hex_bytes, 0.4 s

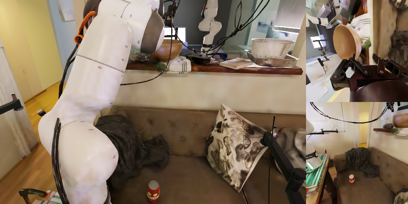R 36 132 1140, 14 77 62, -20 64 -74, 69. Camera 1072, 0 44 90, 100 0 0

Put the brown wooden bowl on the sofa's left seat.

8077FB8048038047FB379
